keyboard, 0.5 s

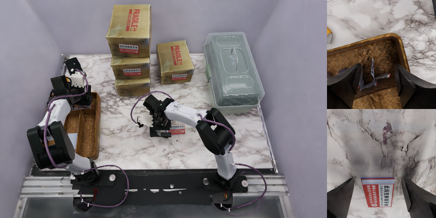R 13 967 380, -17 99 0, -5 -1 100, 77. L -393 888 521, 12 70 70, 99 -1 -17, 54. Camera 982, 1 89 46, 100 -1 0

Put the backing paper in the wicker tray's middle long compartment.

R> d10 r18 s24 k3 e16 x7
